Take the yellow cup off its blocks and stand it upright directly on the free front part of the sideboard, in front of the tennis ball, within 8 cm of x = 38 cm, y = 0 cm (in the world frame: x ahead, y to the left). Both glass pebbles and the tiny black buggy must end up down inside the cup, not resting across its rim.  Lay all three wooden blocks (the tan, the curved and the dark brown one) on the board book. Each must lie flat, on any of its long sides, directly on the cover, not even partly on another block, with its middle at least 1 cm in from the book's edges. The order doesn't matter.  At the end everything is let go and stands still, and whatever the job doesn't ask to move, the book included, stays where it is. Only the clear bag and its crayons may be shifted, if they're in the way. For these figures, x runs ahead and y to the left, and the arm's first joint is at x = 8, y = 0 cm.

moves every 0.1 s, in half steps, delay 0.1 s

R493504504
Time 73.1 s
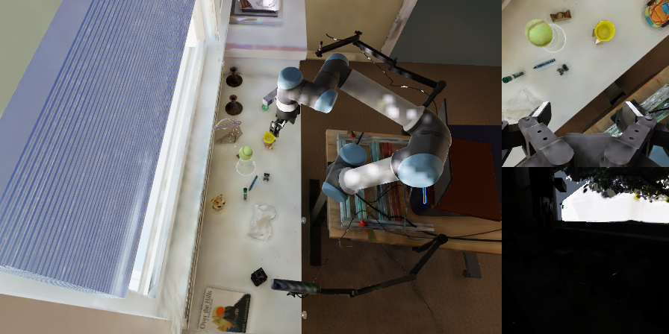C563 R536770430503600499573499568085

R485506510
R467532523
R450554538
R436594558501498501500
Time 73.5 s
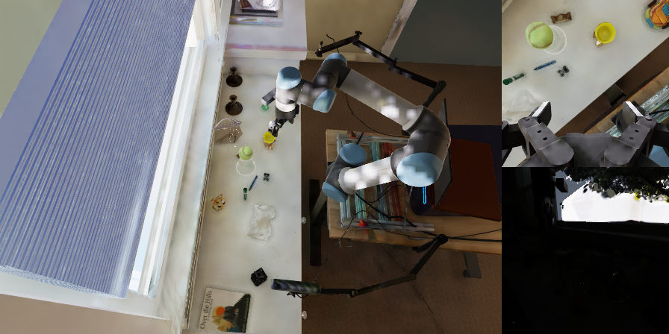C563 R534771431502600499573499568085

R429628576
R440656595501496501500
R451672608
R477678619500496503500
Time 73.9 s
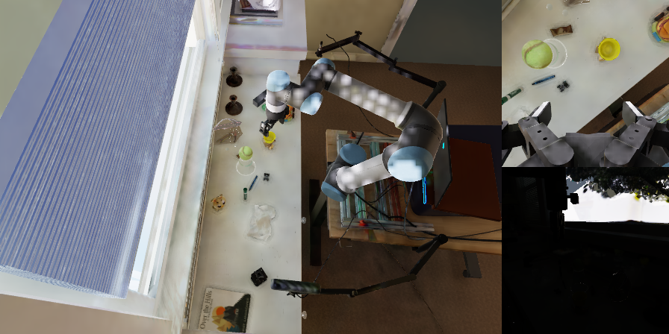C563 R526784439501600500573499569085

R495678626
R511666616
R520652603499496501500
R521626576
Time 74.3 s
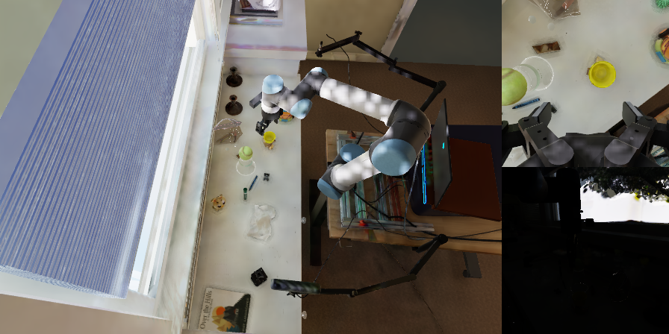C563 R523804454500600500572500570085

R519604552
R513572529
R510548515
R506528506
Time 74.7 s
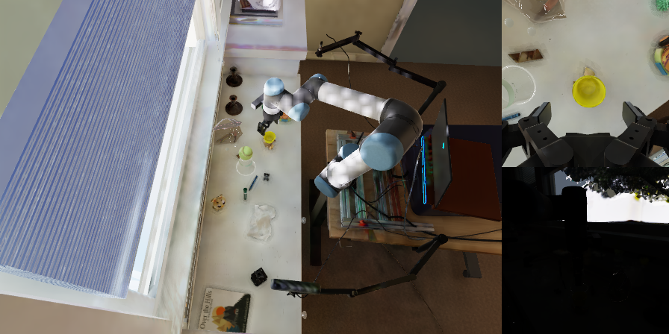C563 R525817461499600500571500571085

R504518501
R504512499
R504508499
R504506499
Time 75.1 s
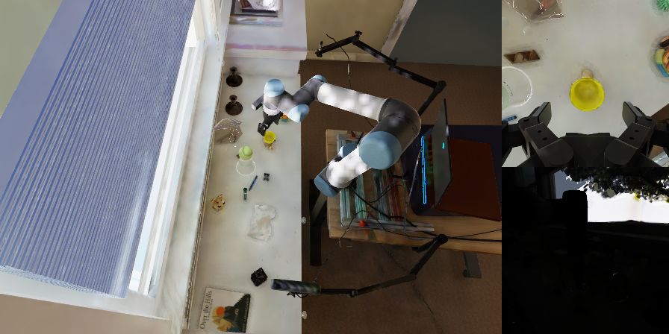C563 R525819462499600500571500571085

R504504499
hold
hold
hold
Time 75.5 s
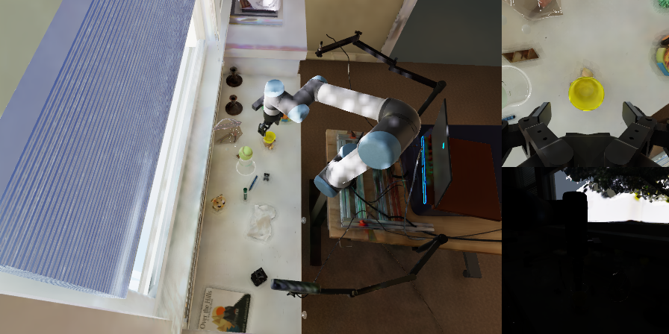C563 R526820462500600500571500571085

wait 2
R499512499
R499528499
R499554499
R499578499
R499584499
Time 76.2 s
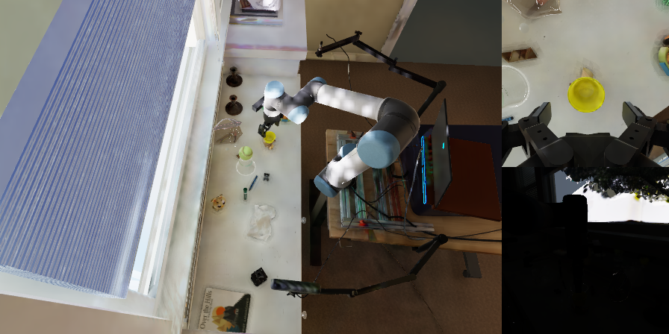C563 R526824462500600500571500571085

R499582499
R499566499
R499550499
R499532499
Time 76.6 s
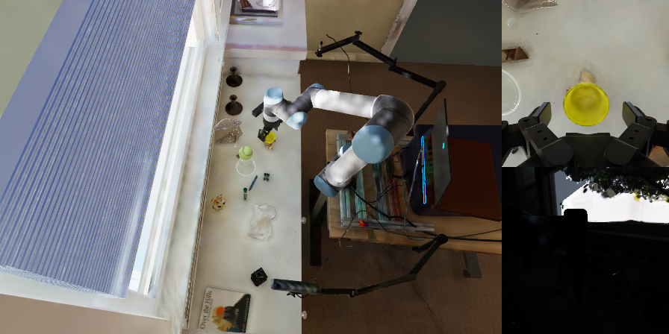C563 R526832462500600500571500571085

R499518499
R499510499
R499504499
R499502499500500500460
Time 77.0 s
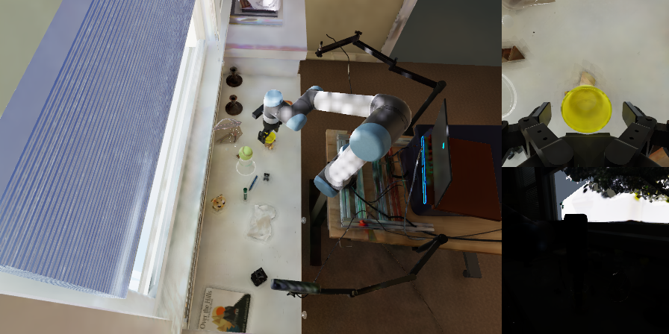C563 R526835462500600500571500571085

R499498499500500500460
R497494500500500500460
R499492501
R499484501500500500460
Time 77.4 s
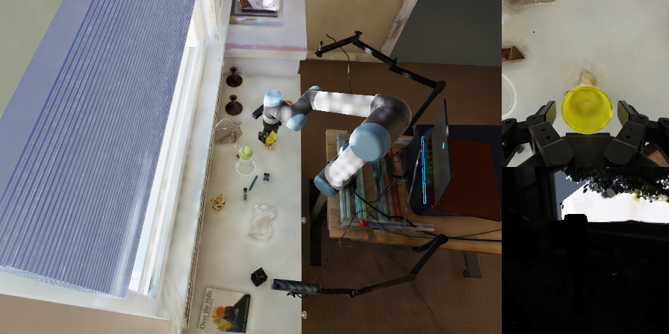C563 R526835462500600499571500571060

R499478501501500501460
R499472501501500501460
R499470501501500501460
R499474501501500501460
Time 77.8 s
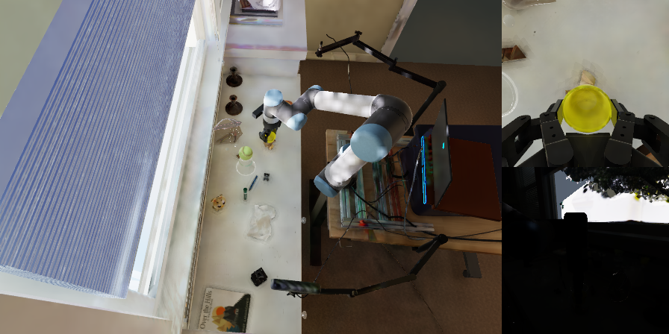C563 R526833461500600499571500571054

R497480503
R497486503
R497490503
R497492503
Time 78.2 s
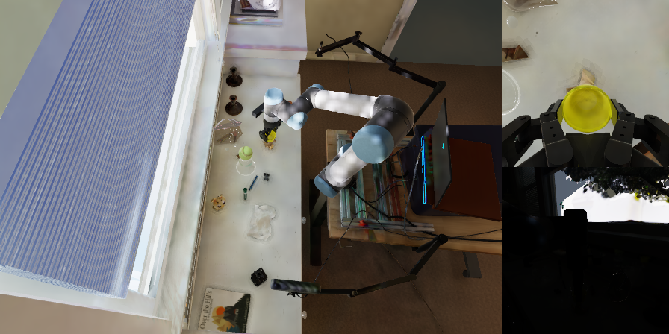C563 R526832461500600499571500571054

R497492503
R499494501
R499496501
hold
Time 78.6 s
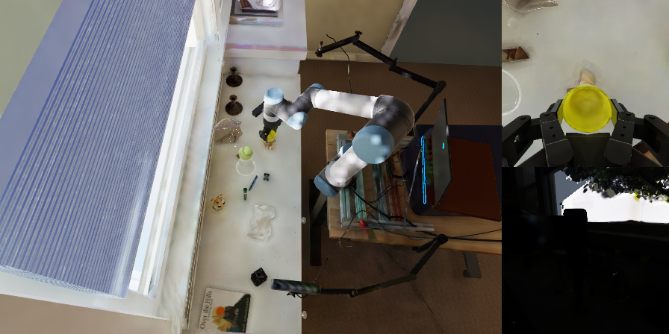C563 R526831462500600500571500571054

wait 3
R504488490
R508476483
R526470444
R542468410
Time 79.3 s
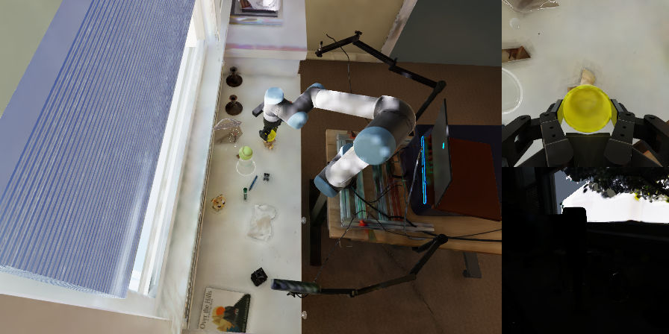C563 R527829460499600500571500571054

R564494367
R580522336
R583562333
R580592339
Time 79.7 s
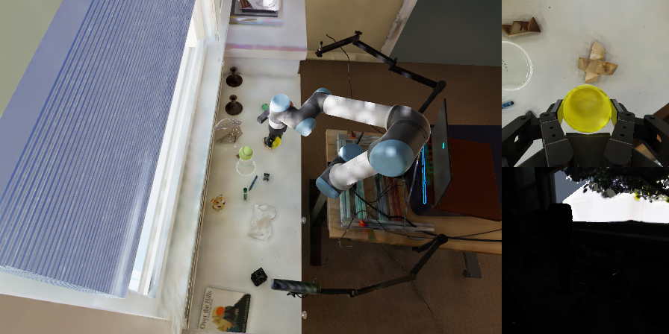C563 R532827447499600500571500571054

R564604376
R546608411
R531590447
R518572470
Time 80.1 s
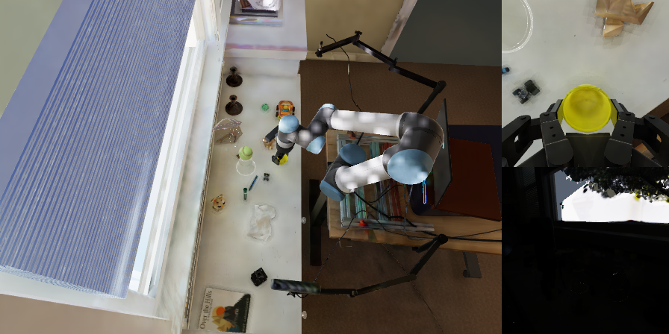C563 R540838431499600500571501571054

R512548484
R508530491
R506518494
R504512496
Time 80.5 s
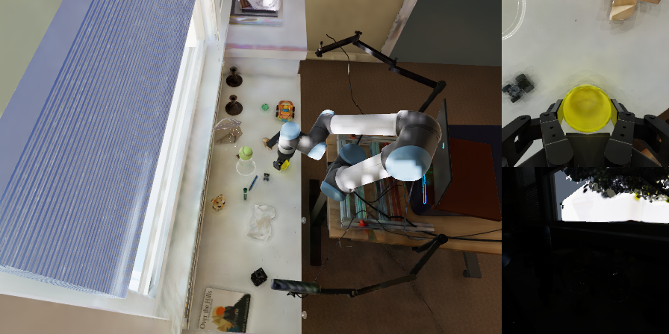C563 R541845429499600500571501571054

R503508497500500497522
R504506499500500497522
R503504500500500497522
R503502500500500500522
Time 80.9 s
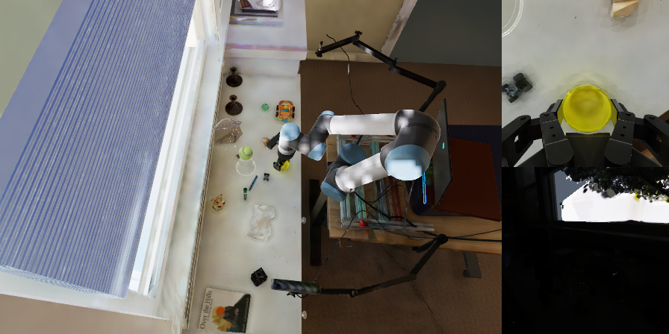C563 R542846429500600500571500571054

R501500499500500500521
R500500500500500500506
hold
hold
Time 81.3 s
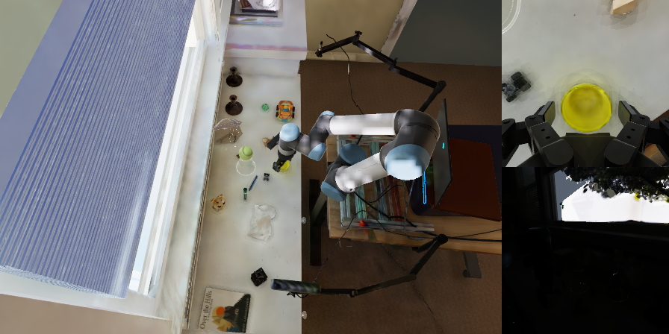C563 R542846428500600500571500571076

R499480501
R499460501
R488440516501504501500
R478424532501508501500
R449424570503516503500
R423426603504524504500
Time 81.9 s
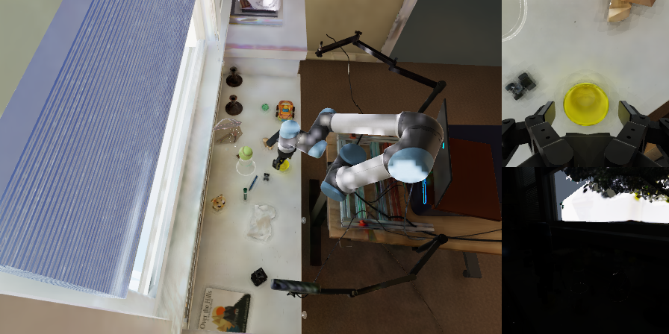C563 R541839430500600500572500569076

R389442629506534506460
R366458646506542506460
R339474642506548506460
R319488634509550505490
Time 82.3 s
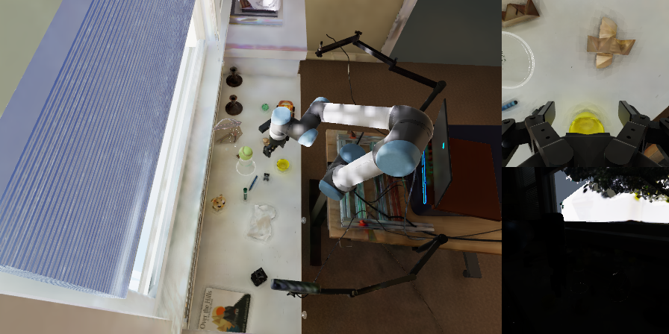C563 R530833443498600502580500561070

R301496609509550505469
R291502585509548505483
R299506556507540504500
R313510533506532503500
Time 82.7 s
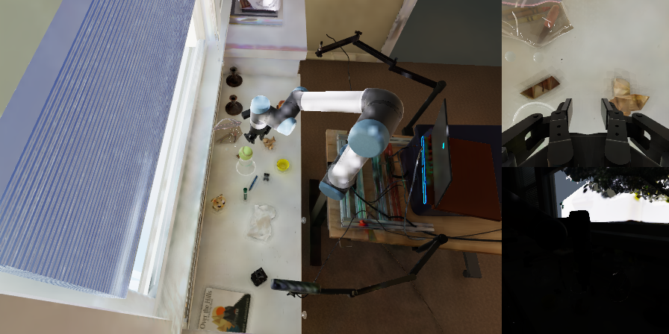C563 R504832458497600506591500541034

R352520518504520501500
R386528509503512500500
R427524504501506501500
R456518502
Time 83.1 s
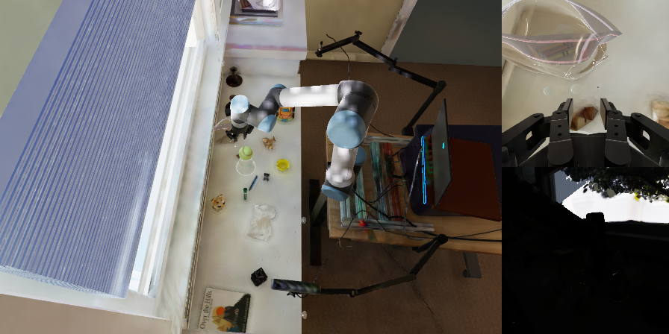C563 R487834460498600508594500533034

R476510502
R487504502
R492502500
R494500500
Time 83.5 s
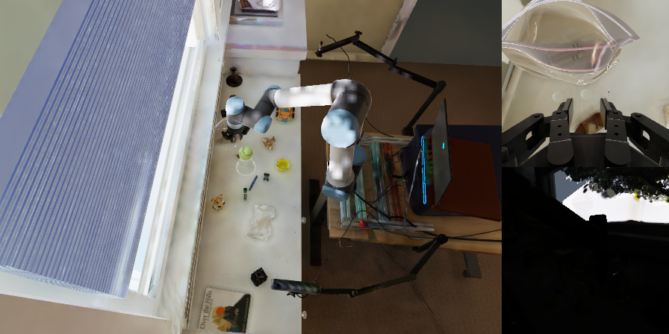C563 R485836460497600508595500533034

hold
hold
hold
hold
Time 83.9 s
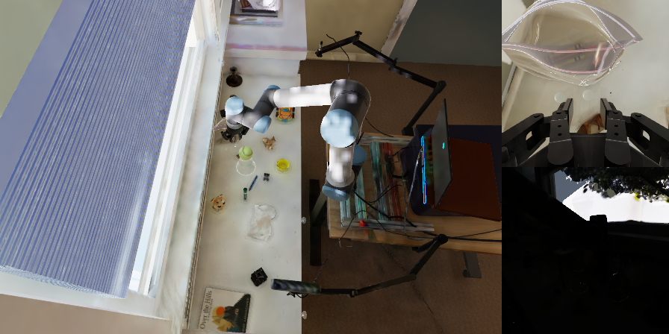C563 R484836460497600508595500533034

hold
R503520500
R504542499
R504568499
R504588501
R504582501
R503570503
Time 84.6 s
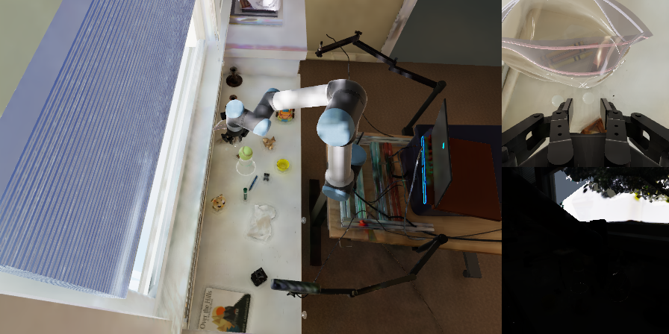C563 R484843460497600508595501533034

R504548501
R504532501
R504518501
R504512501
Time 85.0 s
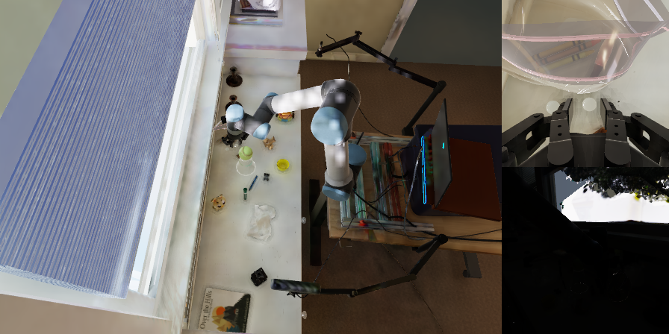C563 R484848460496600508595501533034

R504508501
R504506501
R504504501499500499466
R504500501499500499466
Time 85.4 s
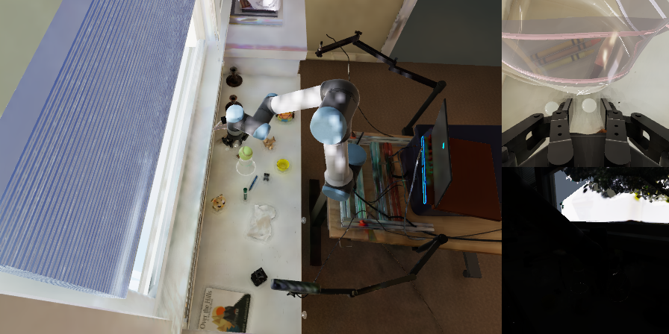C563 R484849460497600508595500533034

R503494500500500500466
R501490499
R501482499500500500477
R500474497500500500483
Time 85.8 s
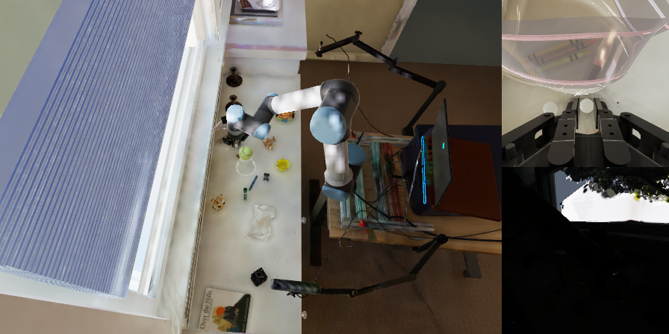C563 R484849460497600508595500533017

R500470497500500500483
R500466497500500500483
R499470499
R496476499
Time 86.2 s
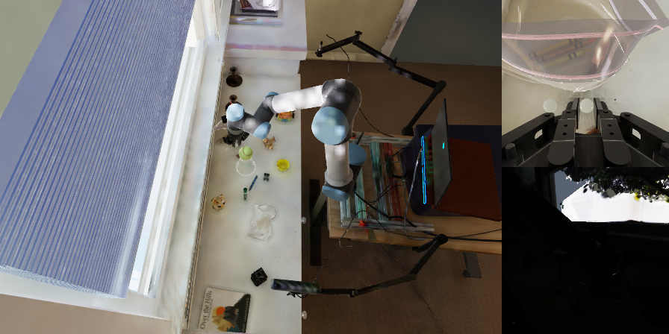C563 R485847460498600508595500533017

R496480499
R494484500
R494486500
R494488500
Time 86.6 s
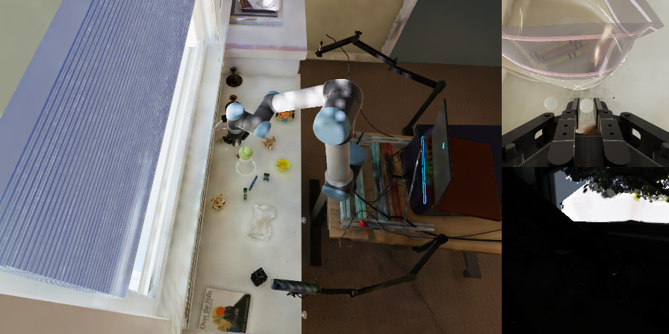C563 R485846460498600507595499533017

R496490499
R496492499
R499496499
hold
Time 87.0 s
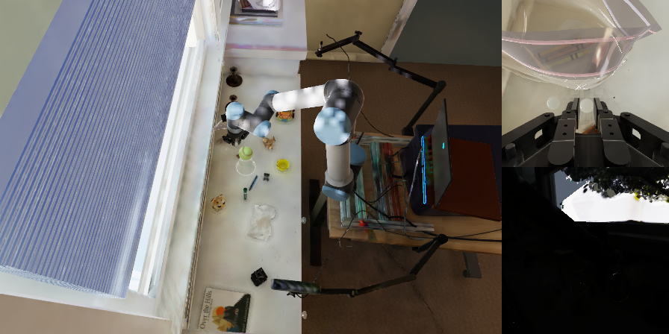C563 R485844460497600508595500533017

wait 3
R507488498
R514472497
R544448492
R576428487
